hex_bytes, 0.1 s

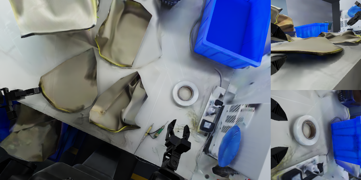R 233 991 -76, 34 57 74, 89 7 -46, 58. L -530 1062 107, 95 19 26, -21 98 4, 33. Camera 1114, 0 99 10, 100 0 0

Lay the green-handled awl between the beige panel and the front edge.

7167A57A77BB77088791A8247B57397CC7F57E374B
